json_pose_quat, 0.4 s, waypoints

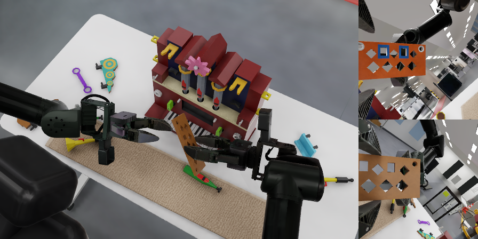R 412 -112 257, -20 96 -18, 73 2 -68, 76. L 412 -59 258, 21 -96 18, 73 3 -68, 91. Camera 5 -327 1204, 42 25 -87, 51 -86 0
{"right": {"position": [0.412, -0.112, 0.257], "rotation": [0.610, -0.673, -0.373, -0.191], "gripper": 0.076}, "left": {"position": [0.412, -0.059, 0.258], "rotation": [0.374, 0.186, 0.613, -0.671], "gripper": 0.091}}

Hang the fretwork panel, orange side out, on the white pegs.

{"right": {"position": [0.412, -0.111, 0.257], "rotation": [0.610, -0.672, -0.374, -0.191], "gripper": 0.065}, "left": {"position": [0.421, -0.102, 0.267], "rotation": [0.372, 0.187, 0.609, -0.675], "gripper": 0.092}}
